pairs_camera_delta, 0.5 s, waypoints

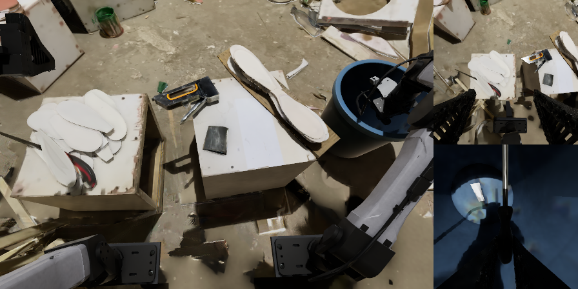R 573 -102 758, 26 30 92, 93 -35 -15, 24. L -280 -112 301, -2 -9 100, 100 -5 2, 94. Camera 545, 2 -39 -92

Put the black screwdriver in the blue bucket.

R: position x=+12 y=+33 z=+98 rotation rx=-3.4 ry=-4.9 rz=-17.4 grip=-7 | L: position x=+0 y=+0 z=+0
